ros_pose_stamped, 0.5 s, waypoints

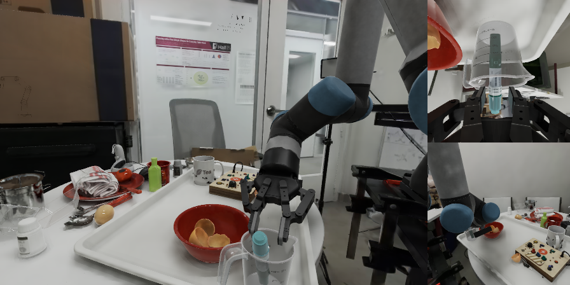R 314 176 111, 1 86 -51, -100 2 2, 34. Camera 275 488 307, 39 -90 -18, -92 -40 1
pose: {position: {x: 0.3138, y: 0.1760, z: 0.1115}, orientation: {x: -0.607, y: 0.622, z: 0.352, w: 0.348}}
gripper: {position: 0.0338}

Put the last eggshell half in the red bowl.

pose: {position: {x: 0.3156, y: 0.1581, z: 0.1437}, orientation: {x: -0.609, y: 0.621, z: 0.352, w: 0.346}}
gripper: {position: 0.0572}
